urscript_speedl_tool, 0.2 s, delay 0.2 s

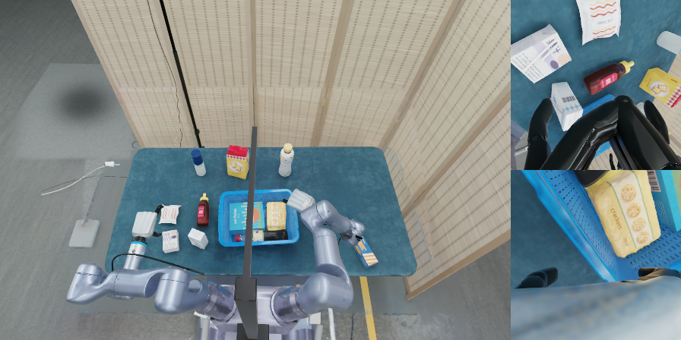R 171 1181 604, -10 98 19, -87 -18 46, 89, tips -17 77 135, -25 151 141, -29 79 91, -40 82 72, -55 80 61. L -411 1146 514, 45 79 42, 7 -50 86, 102, tips 21 69 138, 32 158 137, 32 78 86, 43 81 68, 57 78 58. Camera 1325, -1 83 56, 100 1 0

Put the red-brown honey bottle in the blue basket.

speedl(in_tool([-0.052, -0.088, 0.012, -0.04, -0.06, 0.73]), a=5) # right
rq_move(36) # right
set_thumb([0.000, 0.000, 0.000]) # right
set_index([0.000, 0.000, 0.000]) # right
set_middle([0.000, 0.000, 0.000]) # right
set_ring([0.000, 0.000, 0.000]) # right
set_little([0.000, 0.000, 0.000]) # right
speedl(in_tool([-0.024, 0.031, 0.069, 0.30, 0.06, 0.53]), a=5) # left
rq_move(0) # left
set_thumb([0.000, 0.000, 0.000]) # left
set_index([0.000, 0.000, 0.000]) # left
set_middle([0.000, 0.000, 0.000]) # left
set_ring([0.000, 0.000, 0.000]) # left
set_little([0.000, 0.000, 0.000]) # left
